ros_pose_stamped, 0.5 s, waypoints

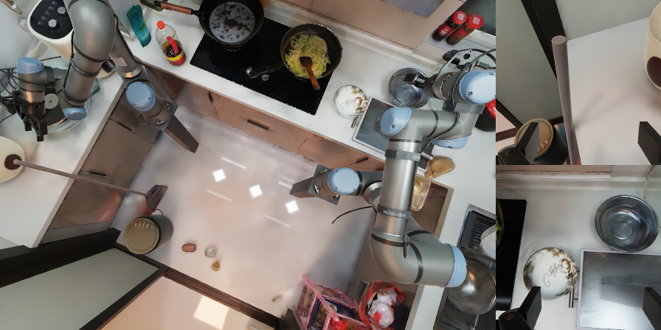R 376 -546 1246, 51 1 -86, 1 -100 0, 88. L -350 804 1052, -82 5 -57, 19 96 -19, 87. Camera -243 -147 2030, 14 6 -99, 40 -92 0
right_pose: {position: {x: 0.3755, y: -0.5462, z: 1.2461}, orientation: {x: -0.964, y: -0.007, z: -0.266, w: 0.001}}
right_gripper: {position: 0.0876}
left_pose: {position: {x: -0.3503, y: 0.8043, z: 1.0519}, orientation: {x: -0.131, y: -0.876, z: 0.041, w: 0.462}}
left_gripper: {position: 0.0870}

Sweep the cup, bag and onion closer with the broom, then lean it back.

left_pose: {position: {x: -0.3843, y: 0.7854, z: 1.0304}, orientation: {x: -0.085, y: -0.875, z: 0.074, w: 0.471}}
